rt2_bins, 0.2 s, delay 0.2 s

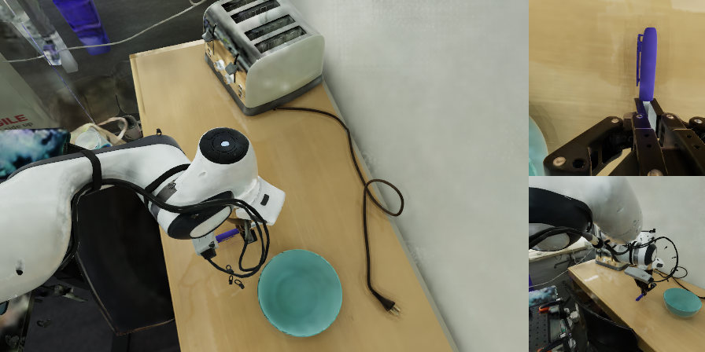R 640 -2 40, 2 -3 -100, -31 95 -3, 10. Camera 667 -263 804, 3 45 -89, 100 -6 0

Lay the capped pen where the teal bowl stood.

0 128 129 123 129 127 128 254
